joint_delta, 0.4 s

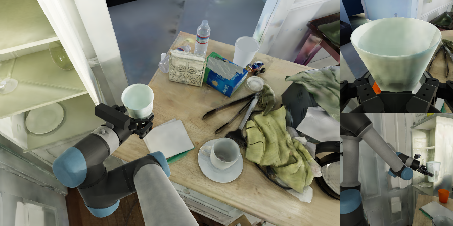R joints -186 -82 130 -191 -136 29, 510 -97 234, 48 -77 -43, -85 -53 0, 73. Camera 144 4 822, 45 -26 -85, -50 -87 0

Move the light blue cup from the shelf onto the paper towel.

R378640589218589419460
